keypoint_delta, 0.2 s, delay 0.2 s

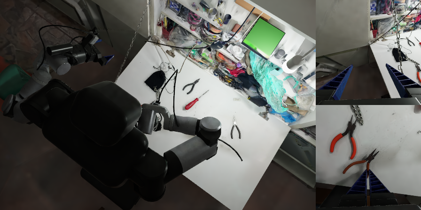R -40 1243 162, 4 99 9, 93 -1 -37, 8. L -259 1079 533, 63 59 51, 62 1 -78, 103. Camera 1276, 0 98 22, 100 0 0

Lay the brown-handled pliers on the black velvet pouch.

R502480505508499499493499505
